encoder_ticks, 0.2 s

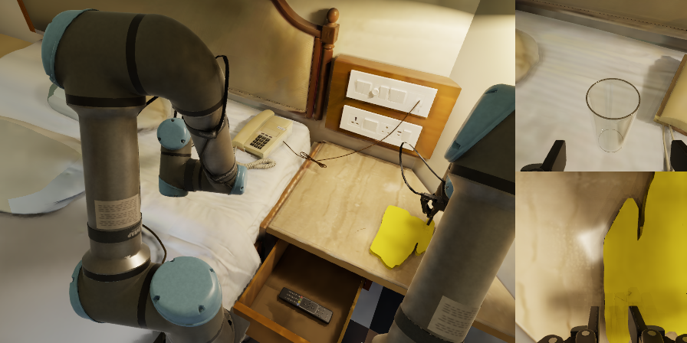R joints 86 -53 100 -138 -91 177, 631 -165 227, -1 1 -100, 2 100 1, 28. L joints 109 -65 135 -213 -85 -3, 499 595 381, 74 35 -58, 43 -90 0, 88. Camera -211 -3 1047, 65 35 -68, 48 -88 0
3022,1445,3189,477,1018,4060,28,3293,1307,3586,-381,1085,2009,88

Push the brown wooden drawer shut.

3030,1376,3241,492,1020,3966,28,3293,1307,3586,-381,1085,2009,87
